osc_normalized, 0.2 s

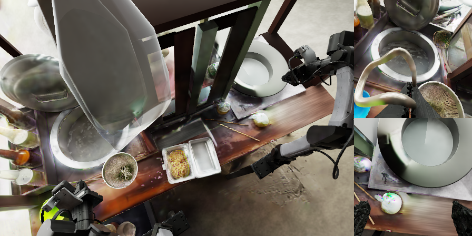R 275 -480 305, 48 -2 -88, 1 -100 3, 94. L 296 446 322, 87 -2 -49, 10 -97 22, 3. Camera 112 190 958, 33 -19 -92, -50 -87 0

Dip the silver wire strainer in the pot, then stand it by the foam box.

[0.000, 0.000, 0.000, 0.000, 0.000, 0.000, -1.00, -0.153, -0.109, -0.134, 0.004, -0.006, -0.037, 1.00]
